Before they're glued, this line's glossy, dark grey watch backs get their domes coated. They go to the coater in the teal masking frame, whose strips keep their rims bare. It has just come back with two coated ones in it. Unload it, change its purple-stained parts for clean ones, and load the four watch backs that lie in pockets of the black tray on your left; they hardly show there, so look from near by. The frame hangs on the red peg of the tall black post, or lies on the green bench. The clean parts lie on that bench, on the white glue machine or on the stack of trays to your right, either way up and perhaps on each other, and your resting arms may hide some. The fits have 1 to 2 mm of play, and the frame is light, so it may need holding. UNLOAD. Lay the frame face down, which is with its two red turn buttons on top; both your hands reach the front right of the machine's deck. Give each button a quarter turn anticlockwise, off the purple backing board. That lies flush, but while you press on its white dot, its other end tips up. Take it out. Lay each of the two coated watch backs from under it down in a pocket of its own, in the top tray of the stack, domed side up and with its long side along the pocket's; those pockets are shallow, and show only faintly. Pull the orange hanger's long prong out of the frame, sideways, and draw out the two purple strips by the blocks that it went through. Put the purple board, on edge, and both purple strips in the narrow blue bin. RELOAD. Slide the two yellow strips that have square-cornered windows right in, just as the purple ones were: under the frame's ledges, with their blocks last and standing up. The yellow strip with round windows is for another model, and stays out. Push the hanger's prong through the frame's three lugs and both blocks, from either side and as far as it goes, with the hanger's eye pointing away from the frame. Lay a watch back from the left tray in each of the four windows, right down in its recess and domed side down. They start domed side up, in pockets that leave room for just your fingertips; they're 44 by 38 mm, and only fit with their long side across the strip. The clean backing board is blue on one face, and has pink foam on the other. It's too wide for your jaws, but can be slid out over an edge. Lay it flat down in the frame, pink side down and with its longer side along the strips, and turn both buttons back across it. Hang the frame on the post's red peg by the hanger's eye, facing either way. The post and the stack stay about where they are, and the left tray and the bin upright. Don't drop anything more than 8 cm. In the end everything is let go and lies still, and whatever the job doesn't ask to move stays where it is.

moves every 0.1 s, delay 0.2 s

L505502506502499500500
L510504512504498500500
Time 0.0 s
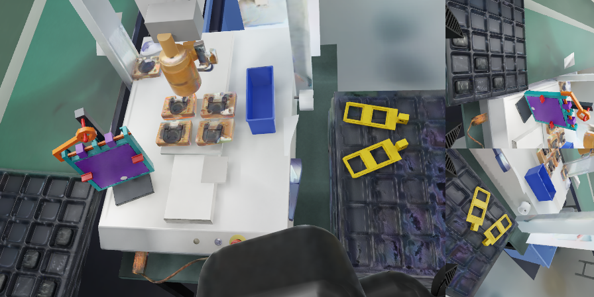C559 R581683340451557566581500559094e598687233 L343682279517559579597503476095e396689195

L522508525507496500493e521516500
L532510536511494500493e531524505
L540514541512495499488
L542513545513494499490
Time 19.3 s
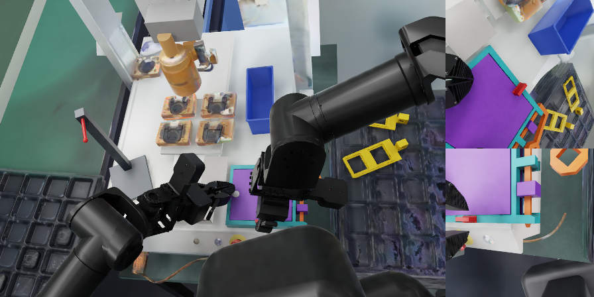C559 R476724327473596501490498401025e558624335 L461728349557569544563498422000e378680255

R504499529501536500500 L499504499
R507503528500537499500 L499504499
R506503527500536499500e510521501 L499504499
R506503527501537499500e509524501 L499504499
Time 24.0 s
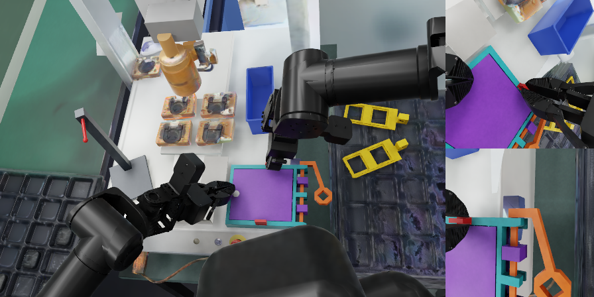C559 R483727362473596502491499400014e562632335 L461728349557569544563498422000e378680255

L499504499
L499504499
L499504499
L499504499
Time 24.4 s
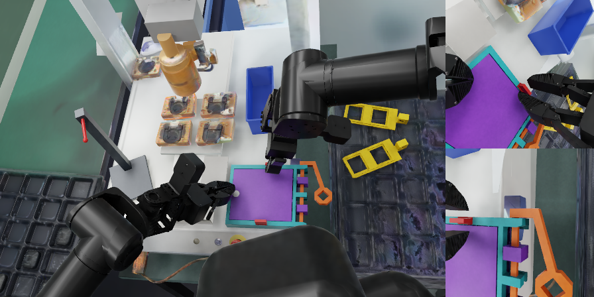C559 R483727362473596502491499400025e562631335 L461728349557569544563498422000e378680255

R500493500 L499504499
R500487500500502500500 L499504499
R499483501 L499504499
R499483501501502500500 L499504499
R500489501 L499504499
R500496501 L499504499
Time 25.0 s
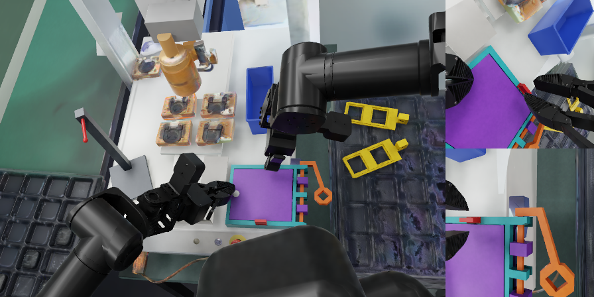C559 R483722362473596502489499401025e562630335 L461728349557569544563498422000e378680255

L499504499
L499504499
L499504499
L499504499
L499504499
L499504499
R501499498498502502500 L499497500499501500500
R503497496495505504500 L499490501498503501500
R506493493490512509500 L502486501496511507500
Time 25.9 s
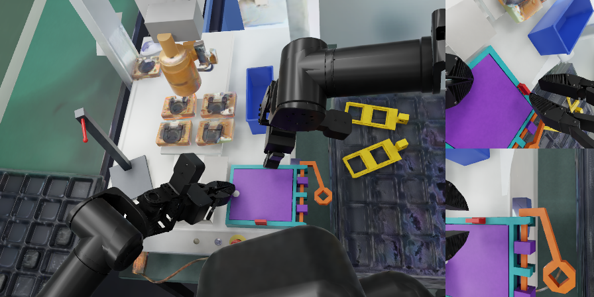C559 R483720362473596502487499401025e563629334 L461728349558569544563498422000e378679256

R507490491486518513500 L505482502496518512500
R509492491484521514500 L505486505496521516500
R509493489482521515500 L505493504495523518500
R511495489482522516500 L505502503495522517500
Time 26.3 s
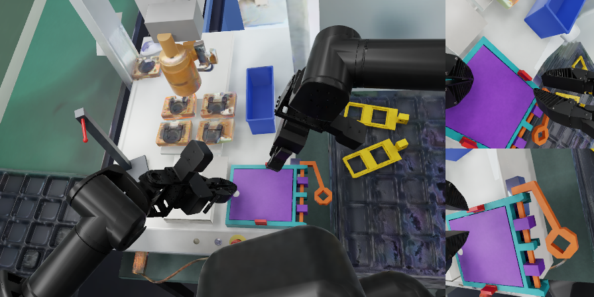C559 R485717358459591493469479407025e574632332 L462724347556578527546498411000e380673266

R511498489482522515500 L502509503496520516500
R511501488482521515500 L501509502497513512500e515485523
R511501488482522515500 L500505503499508507500e511492514
R512503487482522515500 L500502502500504503500
